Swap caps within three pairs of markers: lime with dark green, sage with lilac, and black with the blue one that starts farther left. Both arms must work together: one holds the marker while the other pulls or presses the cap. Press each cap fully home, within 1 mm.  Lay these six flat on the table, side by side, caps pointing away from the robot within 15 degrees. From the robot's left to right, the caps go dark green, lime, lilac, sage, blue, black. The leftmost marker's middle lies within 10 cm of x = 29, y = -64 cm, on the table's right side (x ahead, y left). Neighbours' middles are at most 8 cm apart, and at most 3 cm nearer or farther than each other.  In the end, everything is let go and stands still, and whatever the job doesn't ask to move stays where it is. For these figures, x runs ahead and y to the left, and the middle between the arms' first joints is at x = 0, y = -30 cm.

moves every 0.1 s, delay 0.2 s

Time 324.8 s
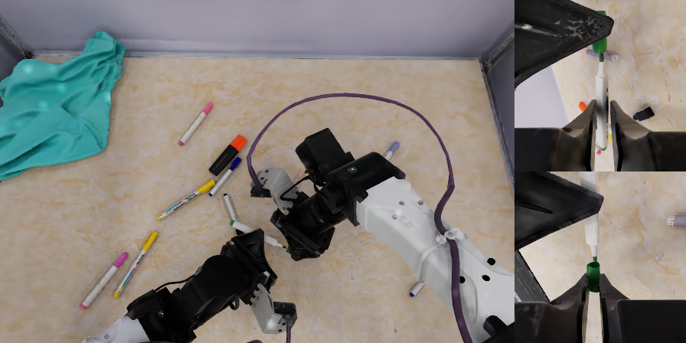C570 R516671272449584481539543581011 L502670279567554551474581448012

R505500497 L498500501
R509500495500500500490 L497500501
R513500494501500501490 L494500503500501500490
R515500494 L493500503
R511501498 L492498504
R508501503 L493496506501501499490
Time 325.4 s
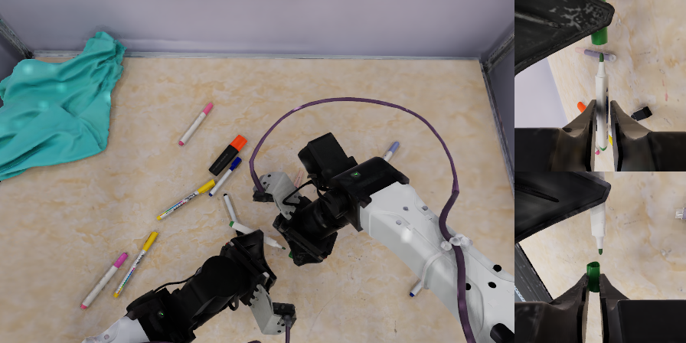C570 R517671269449584480539544581011 L502671278567555550473581447012

R513501502 L489493508
R519501498 L483493511
R532498491 L472491516
R540495487501500501490 L465490519
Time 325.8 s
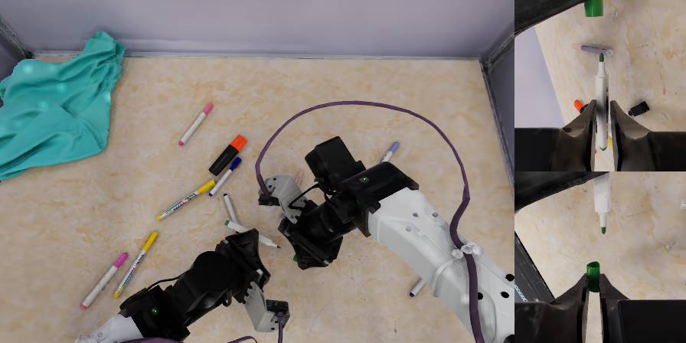C570 R520670268448583480539544581011 L499671279567555550474580446012

R540494485 L465491517
R537495482501503499490 L468495515498499503490
R533497478501506498490 L472499512495497504490
R521500478501512497490 L483503510491491505490
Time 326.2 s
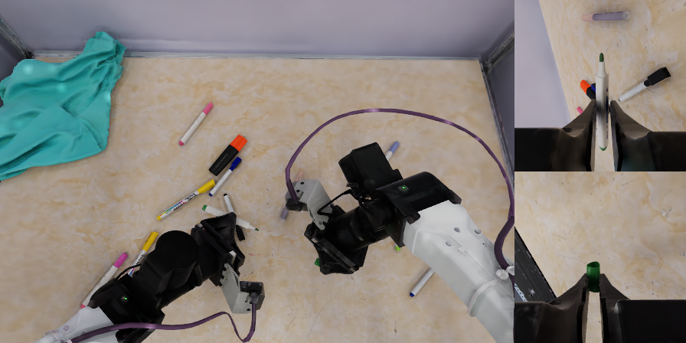C570 R530668266446583485541542581011 L488667286567552553478582447012

R511501484503518496490 L493502511490485505490
R501503490503524495490 L502497513489479504490
R497505496504528493490 L504499514488475504490
R494505498505529492490 L501507512485472504490
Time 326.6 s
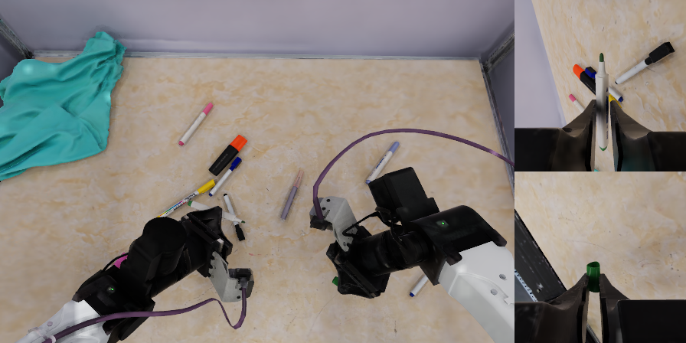C570 R535666257445583492550540577011 L484667289561557555481578440012

R493505501505531492490 L496511511484470505490
R495505503505533491490 L495511511484469505490
R495506504505534491490 L495509510485469504490
R496506505505535490490 L495508509485469503490
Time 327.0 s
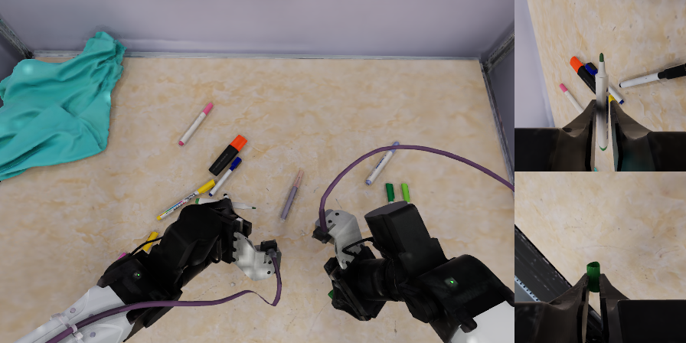C570 R532666252449586508567535565011 L488665293549564560496570429012

R497506505505536490490 L495508508485470503490
R497506506505536490490 L495508507485470502490
R498506506505537490490 L495508506485470501490
R499506506505537489490 L495509504485470501490
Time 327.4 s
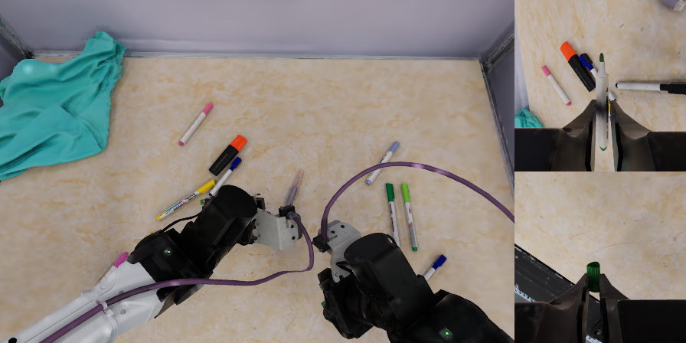C570 R529666248457588520582529549011 L490665296536570562513561422012

R500505506505538489490 L495509503486470501490
R501506505505538488490 L495509503486471500490
R502506504505538487490 L495508502487471500490
R501505505505538487490 L495507502487471499490
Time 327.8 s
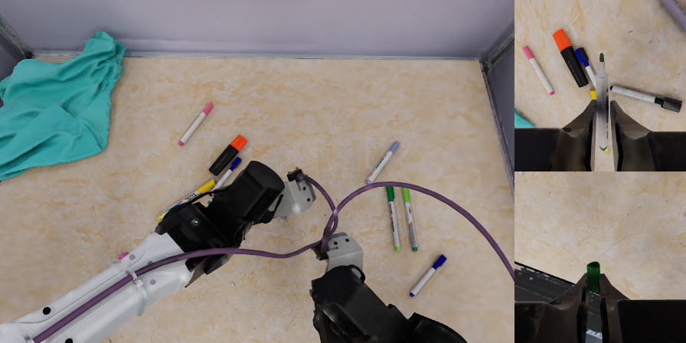C570 R526667245472590532595522523011 L493666300522578559539548422012

R499501507506538488490 L494506504488470498490
R499503508506537489490 L493507504488470498490
R500506507506537488490 L493508504488470498490
R501513505506535488490 L491509505489470497490
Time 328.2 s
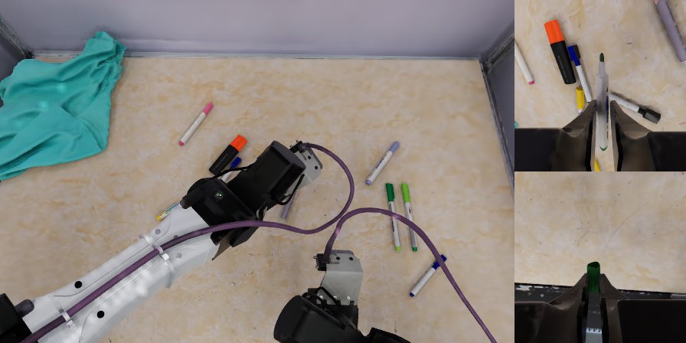C570 R524669241489593535599513498011 L496666301515582555558538428012

R501518504506534488490 L489510506489470497490
R502522505506529489490 L489512505490470496490
R502524507507524490490 L492512505490471495490
R502524511507517493490 L494514505491471494490
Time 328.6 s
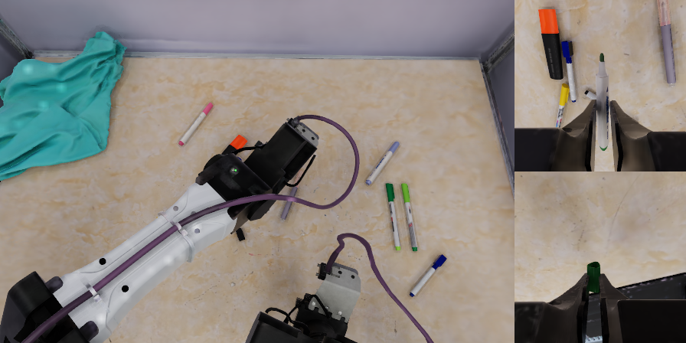C570 R521675238509594534594503466011 L499667304508586550580524445012

R503524513508510494490 L496515504491472493490
R503522514508506496490 L497519505492472493490
R506523513508503495490 L497522505493472492490
R508519512507502494490 L497527505494474493490
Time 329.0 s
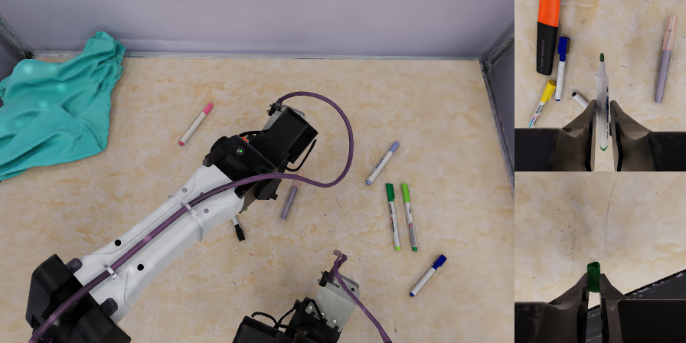C570 R520682237518593531587500451011 L500669307504589546593513467012

R507515512507501494490 L497530505494476493490
R508510512507500494490 L497531505496482496490
R509508512506500493490 L496531504497487498490
R510507511506500492490 L494529503498492500490
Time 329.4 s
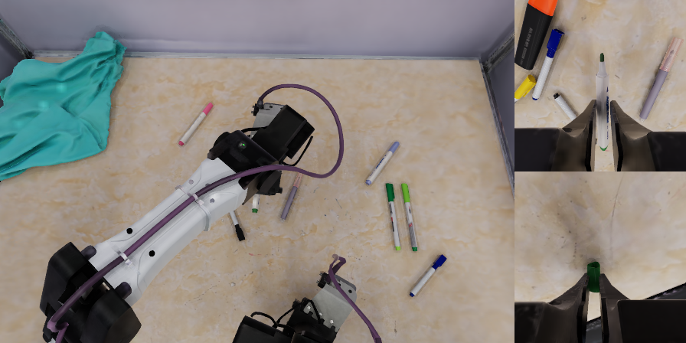C570 R519686237517593532586502450011 L502674308503590543599502489012

R511506511506500492490 L492528501497495502490
R511505511506500492490 L492526501498497503490
R511504511506500492490 L492524502498498503490
R510503510506500493490 L490524501498498504490
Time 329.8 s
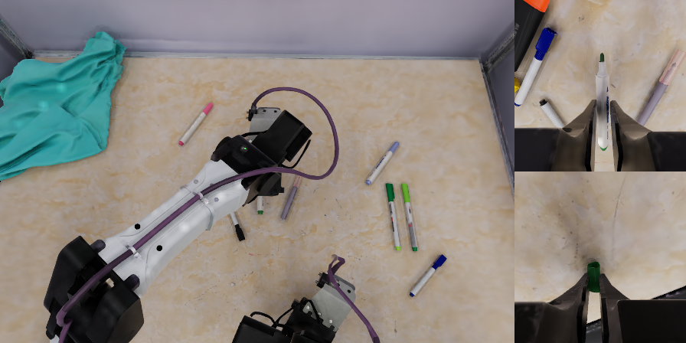C570 R519687237517593532586502450011 L503679309503590543600498496012

R508501508505500495490 L490521501497498504490
R506499507504500496519 L490521500497498505490
R505498504502500497519 L489522500497499505490
R504499501501500498517 L489520499497499505490
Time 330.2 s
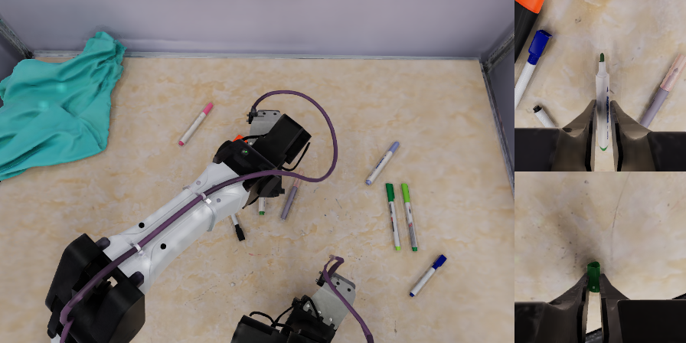C570 R521687239521591536586500450011 L503682309504590543600497497012

R503499499 L488518499497499505490
R502499498 L489515499497499505490
R502499498 L489515499497499505490
R501499498 L488515499497499505490
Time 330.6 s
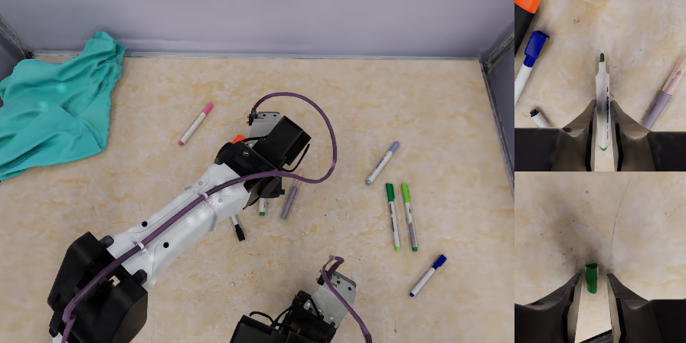C570 R521687240522590538587500450029 L503684309504590543600497497012

R500499498 L488515499497499505490
R499499498 L489514499497499505490
R499499499 L490510499498499504490
R498499499 L493504498499500503490
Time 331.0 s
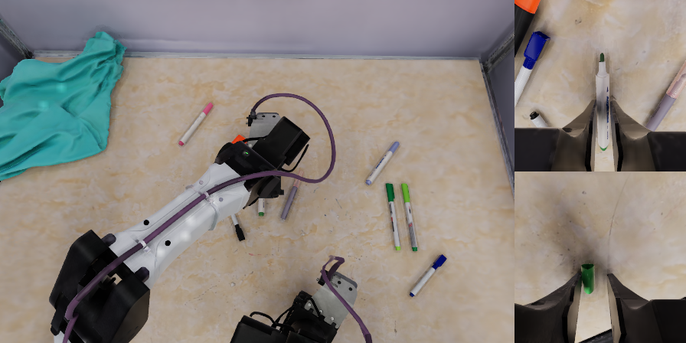C570 R522687240523590538587499450029 L503686309503591542600498498012

R498499499 L494503498499500503490
R498499499 L494503498499500503490
R498499499 L494503498499500503490
R498499499 L494503498499500503490
R498499499 L494503498499500503490
R498499499 L494503498499500503490
R498499499 L494503498499500503490
L494503498499500503490
L494503498499500503490
L494503498499500503490
R498497500 L494503498499500503490
R498494500 L495503498
R499485500 L496503499
R498476501 L496503499
R501465509 L496502499500500502518
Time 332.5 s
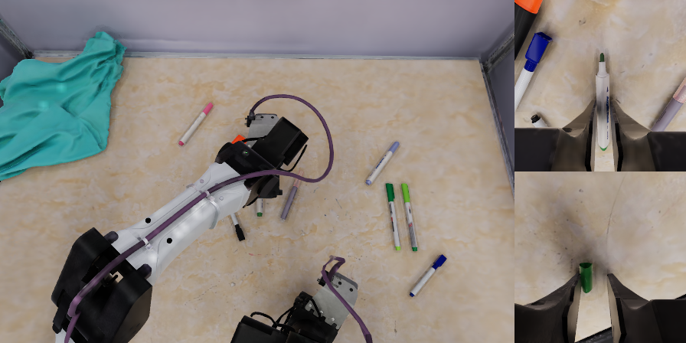C570 R522687239524590537586498450029 L502687309502591542600499498012

R506459516 L496501499500500502518
R509468515500500499500 L496501499500500502516
R517474522499500497507 L502501498
R522481527499499496507 L503500498
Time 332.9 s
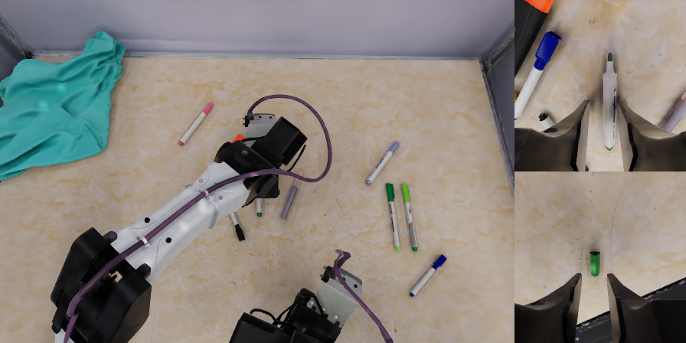C570 R521678241521591537586502449029 L500686309499591542600502499028

R524481534499499497505 L503498498
R523482539 L503495498
R521483541501497499500 L504491499
R521487542501497499500 L504487499
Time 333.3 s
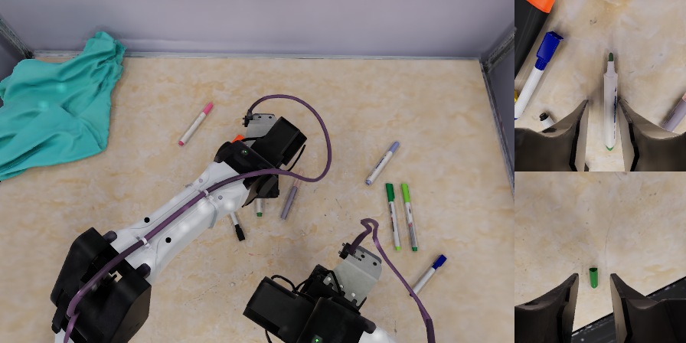C570 R528672250524591535583499445035 L500686309499591542600502499028

R513491533501496499500 L504487499
R512493535501496500500 L507479501
R512495538501495500500 L508472502501502497500
R515496545502496501500 L510464503502503496500
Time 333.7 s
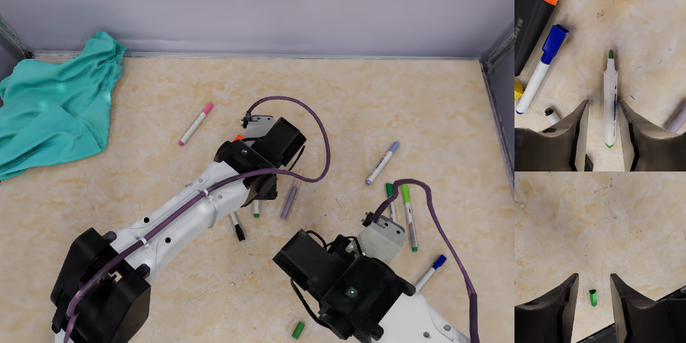C570 R535668260526591533582497443035 L498686308496592539600505499028

R511498540502497500500 L513465507504503495500
R510499540503496500500 L513465506505506496519
R510500543503496500500 L512464504505509497519
R515500549503497501500 L512461503505511497514
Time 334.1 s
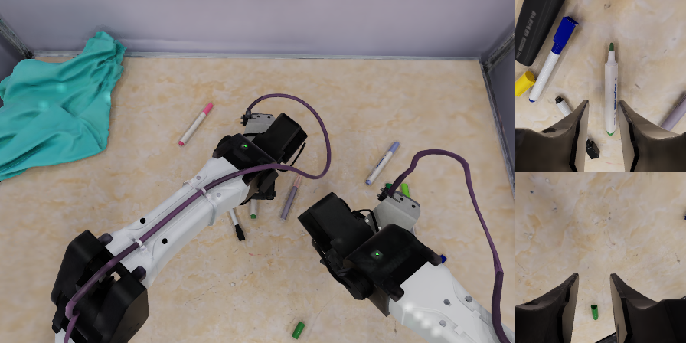C570 R541667269527591531581496442035 L497683307494593537600508497031

R513500543503498501500 L514462504506510496500
R512500543503497501500 L515461504507512496500
R512499544503497501500 L516460503508514496500
R516499551504498501500 L515457502509517497500
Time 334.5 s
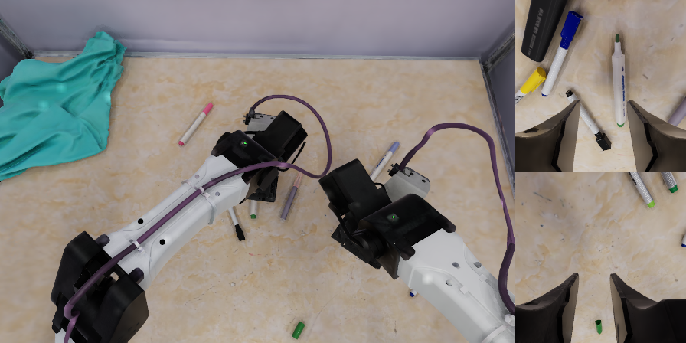C570 R547667279527591530580496441035 L495681305491593535599513489047

R514500544504498500500 L516457503509514495500
R515501543504498500500 L516456500509515495500
R514501545504497500500 L517458498510516496500
R518502552504498500500 L516460496510518497500
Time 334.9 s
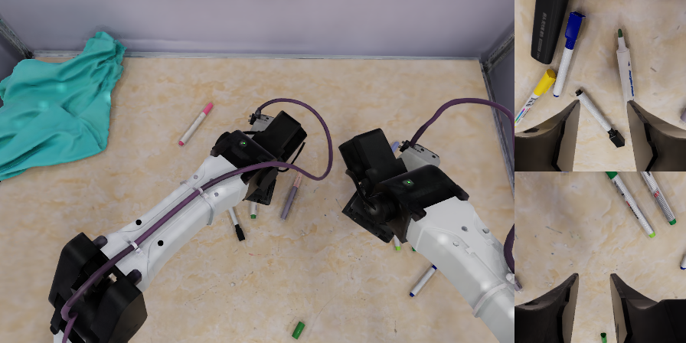C570 R552668289527592529580496440035 L493680305491593535596518477047

R516502544504499500500 L519462499510515495500
R517505543504499500500 L520462502511516494500
R517505543504498500500 L520462503512516494500
R520506551504499500500 L518463501512518495500
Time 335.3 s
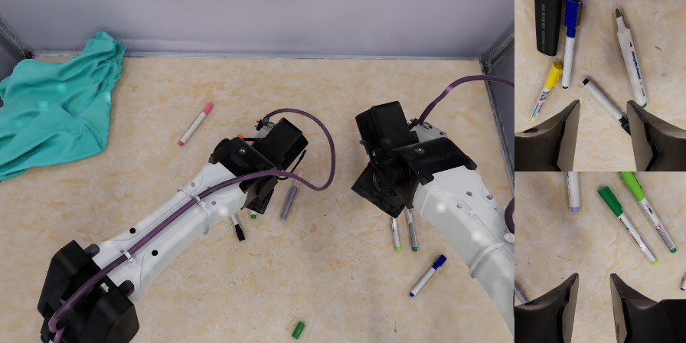C570 R557668299527592529579496439035 L491678302490593536590524465047

R518506544504499500500 L521462503512515493500
R518509543504499500500 L522462504512516493500
R517511542504498499500 L521463504513518493500
R519512547504498499500 L519465502512519494500
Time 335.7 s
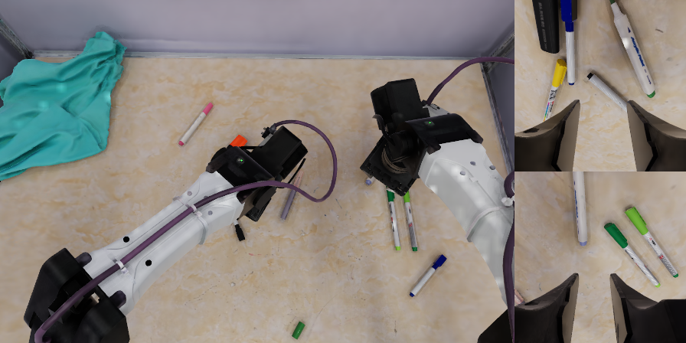C570 R562670309527592529578496438035 L489677300490592538584528453047

R520513543504499499500 L519465499514522495500
R518513537504499499500 L521463500516525494500
R511507527504498500500 L520464499517528495500
R506503522505498500500 L521464501517530494500
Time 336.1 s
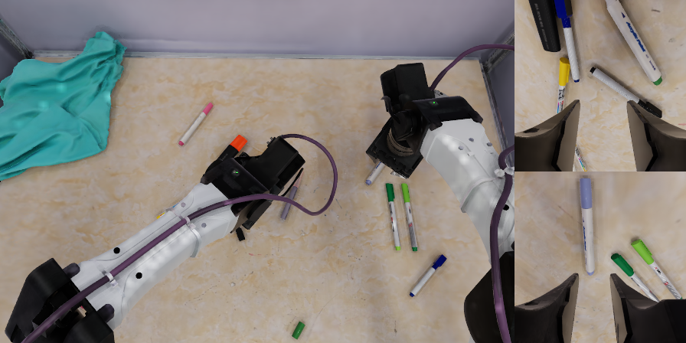C570 R567674319527592528578496437035 L487677297492591541573533440047

R504500518505498500500 L522464504518530494500
R504500516505499499500 L523465504519530493500
R504500516505499499500 L524465503519530492500
R504501515504499499500 L525465502520531491500
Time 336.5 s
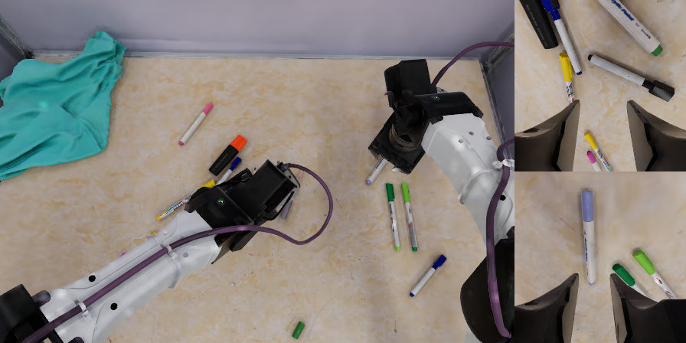C570 R568675321527592528578496437035 L484676293498588547553541426047

R504501514504499499500 L526464503520531490500
R504501510 L528464502520532489500
R503501505 L530464502520533488500
R502500502 L531464501519533487500
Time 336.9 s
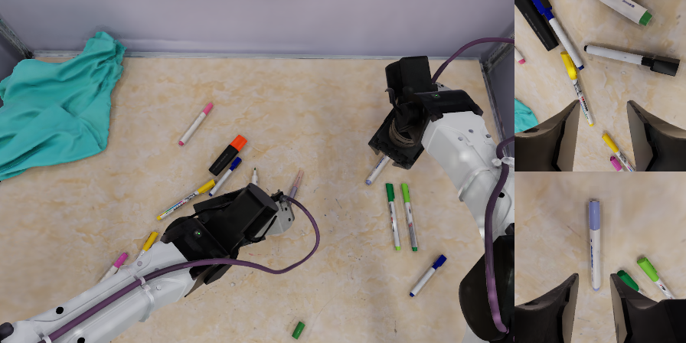C570 R568676324527591531578498438035 L480676290506585553530549418047

L532463500519534486500
L533461500520534485500
L532460500520534484500
L531458500520534484500
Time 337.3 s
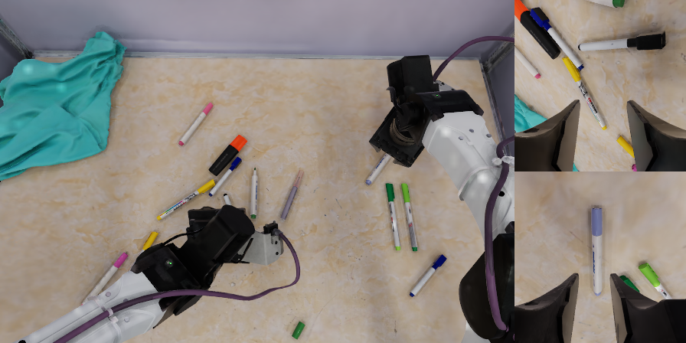C570 R569676325526591532579499438035 L478676287519580557507557418047

L530457501520533483500
L528456500520533482500
L529457498519534482500
L529457496519535481500
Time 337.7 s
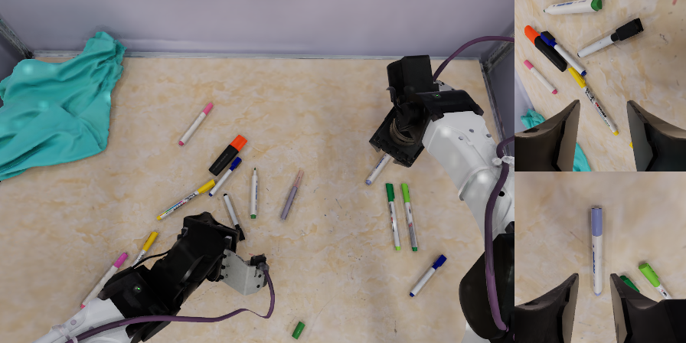C570 R569676325526591532579499438035 L477675284535575556486564424047

L541458492518532481500
L551461487517529482500
L561463485514522483500
L562465486512517484500
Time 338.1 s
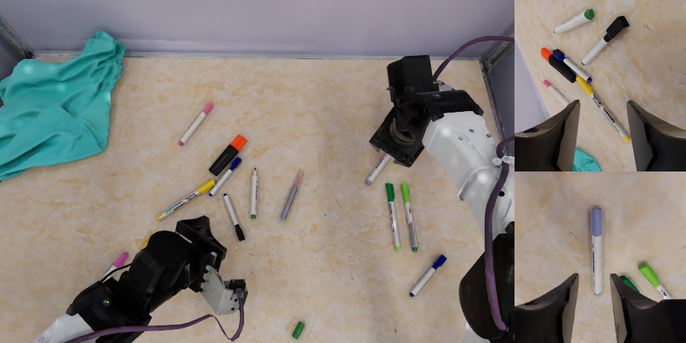C570 R569676325527591532579499438035 L476674281551568552473570434047

L557468488509512485500
L547472493507507486500
L541470497507504486500
L537466500507503485500
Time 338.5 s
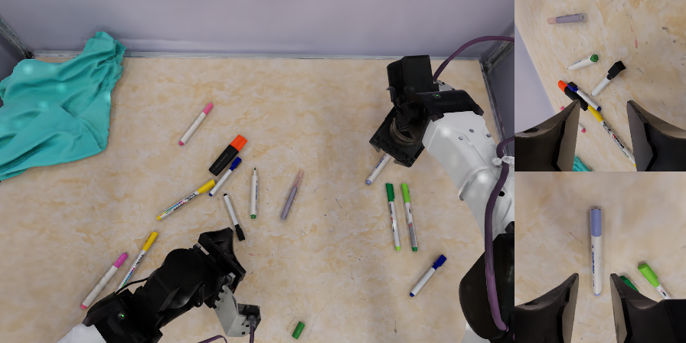C570 R569676325527591532579499438035 L487674276560565546466574442047

L536464502507503485500
L536464502506503484500
L537464502506503484500
L538464501505503484500
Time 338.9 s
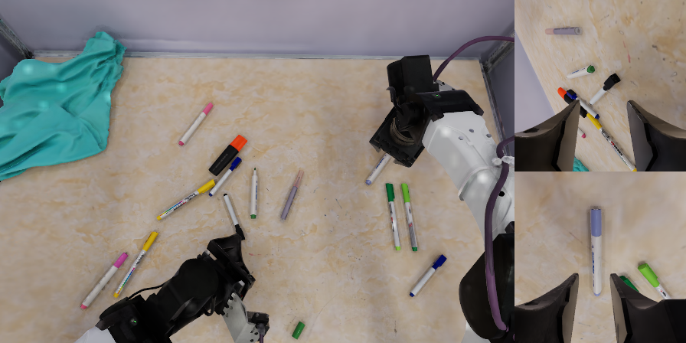C570 R569676325527591532579499438035 L490675274560565547464574443047

L538463501505503484500
L537462502505503484500
L534462503505503484500
L531463504505503484500
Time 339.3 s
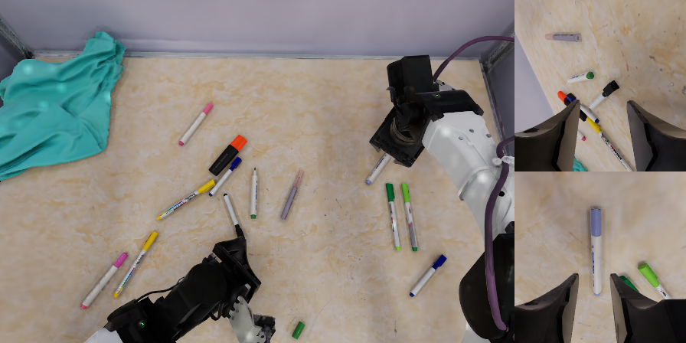C570 R569676325527591532579499438035 L492676273560565547464574443047

L530463504505503484500
L530463504505503484500
L530463503505503484500
L528466503505503485500
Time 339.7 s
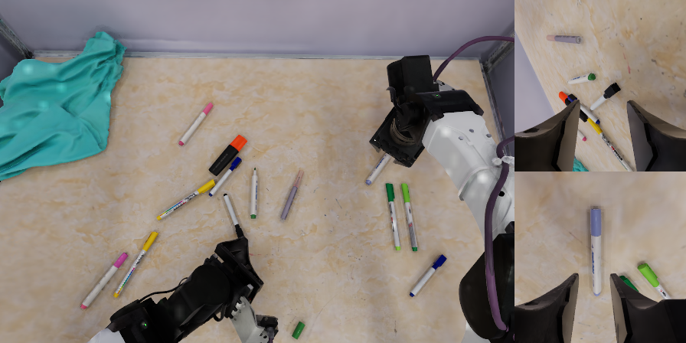C570 R569676325527591532579498438035 L493675273560565547465574443047

L520473502504503488500
L512482501502502492500
L507489500501502495500
L504492500501502497500
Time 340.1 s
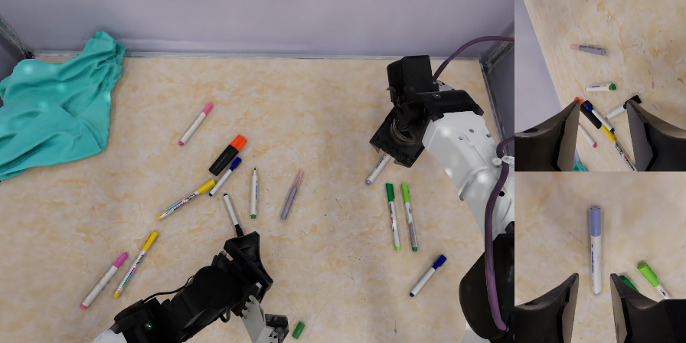C570 R569676325527591532579498438035 L499669274566557549472579446047

L502494499
L500497500
hold
L498502500
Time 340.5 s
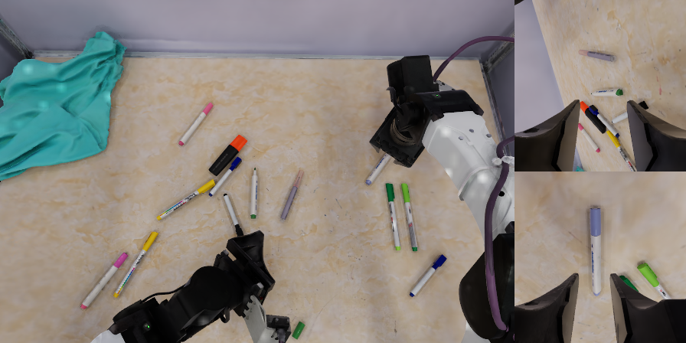C570 R569676325527591532579498438035 L501666274569553548474581447047

L498503500
L498503501
L498503500
L498503500
L498503500
L498503500
L498503500
L499503499
R499504499 L499503499
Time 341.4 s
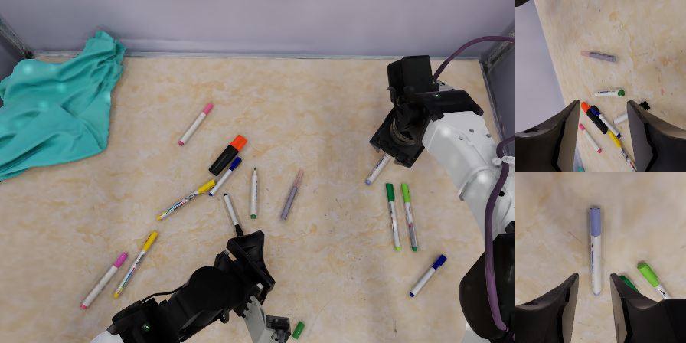C570 R569676325527591532579498438035 L501666274570553548474581448047

R499507498 L499503499
R499516496 L498503500
R498520498 L498503500
R498515502 L498503500
R497511507504499501500 L499503499
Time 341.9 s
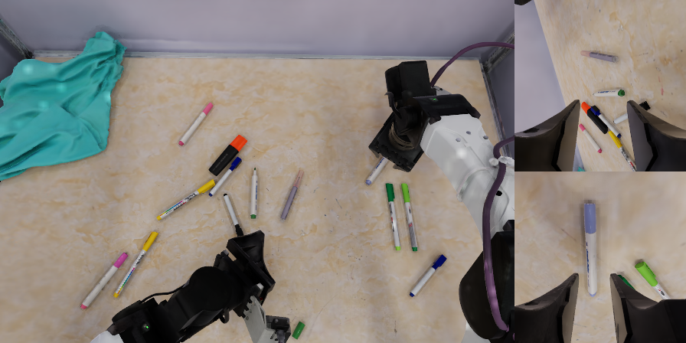C570 R569679322527592529579496438035 L501666274570553548474581448047

R497510509505499501500 L499503499
R497511508504499501500 L499503499
R497511507504499501500 L499503500
R497510507503499501500 L498502500
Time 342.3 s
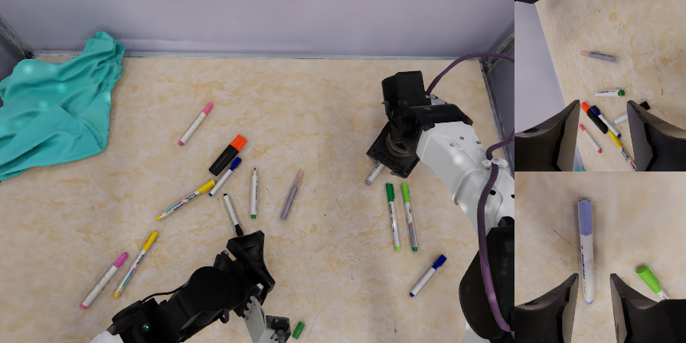C570 R569683321527592529579496438035 L501666274570553548474581448047

R497511507503499501500 L499502500
R497511507 L499502500
R497512506
R497512505
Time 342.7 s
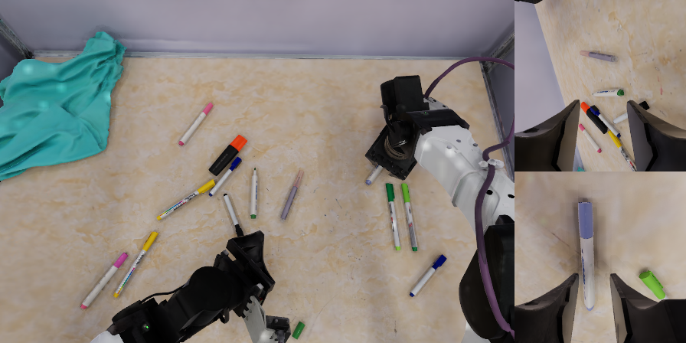C570 R569685322527591530579497438035 L501666273570553548474581448047

R497509505
R497507505
R497506505
R497506504
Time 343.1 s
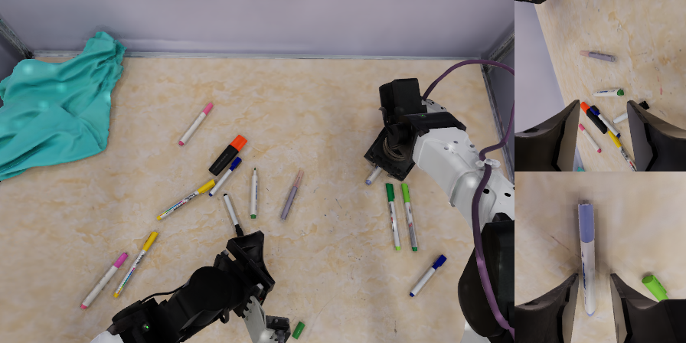C570 R569687322527591531579497438035 L501666273570553548474581448047

R497506505
R497506505
R497506504
R497506503
R498506502
R498506501
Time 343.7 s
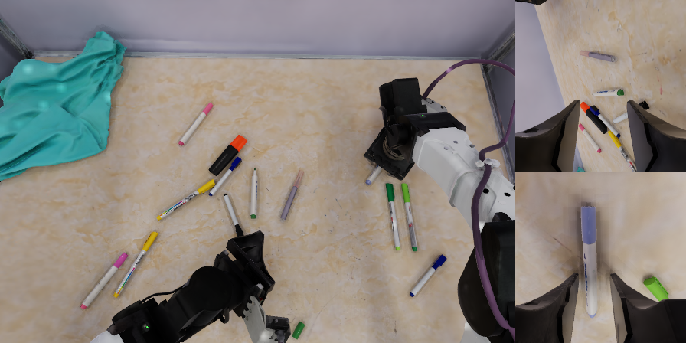C570 R569687323527591532579498438035 L501666273570553548474581448047

R498506499
R498505498
R499505497
R499505497
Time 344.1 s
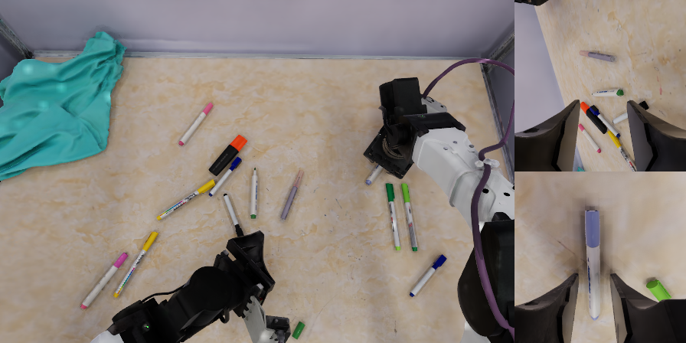C570 R569687324527590533579499438035 L501666273570554548474581448047

R499505497
R499505497
R499505497
R500505497
R499504497498500500465 L499500499
R499504497498500500465 L498499498
R499503496498500500477 L498499498
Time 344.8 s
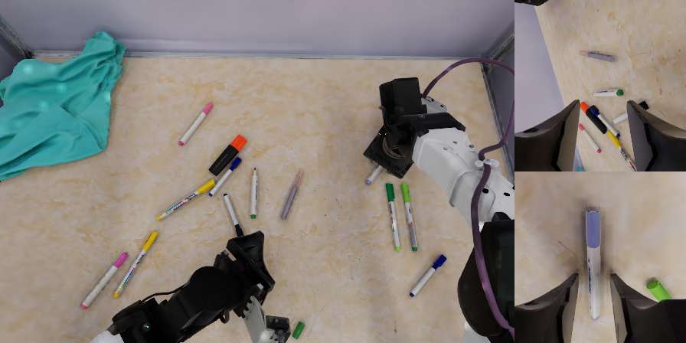C570 R569687324527590534579499439029 L501666273570554548473581448047

R499500496498501501489 L498498499
R500500496498501501489 L500497500
R500500496498501501489 L501498501
R499499496 L502497501
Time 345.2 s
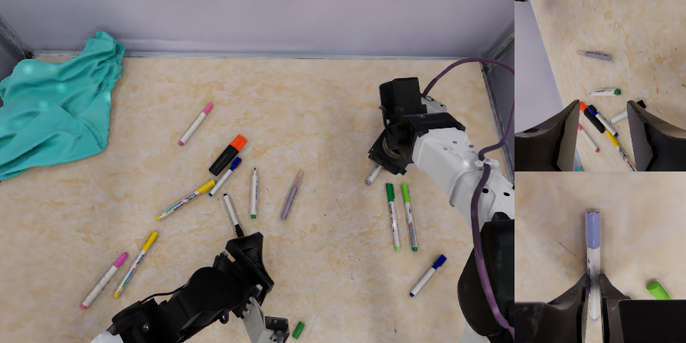C570 R569687324527590534579499439012 L501667273569554548473581447047

R499497496 L501497501
R499489496 L501497501
R499481496 L501497501
R498466495498499501490 L501497501
R497452496 L502497501
R492443494501494502490 L501497501
R488437495505489503490 L501497501
R482442489507483504490 L501497501
R475442485510478506490 L502498501
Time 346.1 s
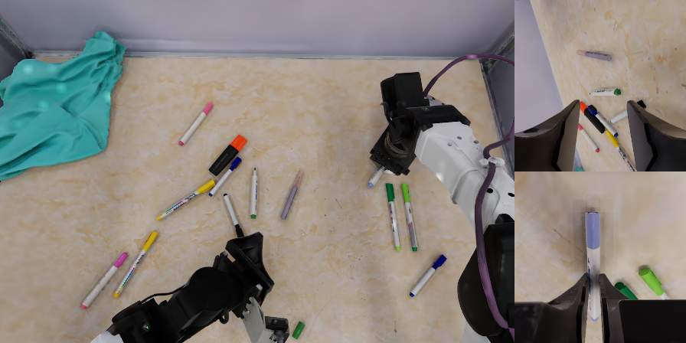C570 R569684321525593528580496441012 L501667273569554548473581447047

R469449481510474507490 L502497501
R467456483511472508490 L501498501
R466461487511471509490 L501498501
R467464488512471509490 L501498501
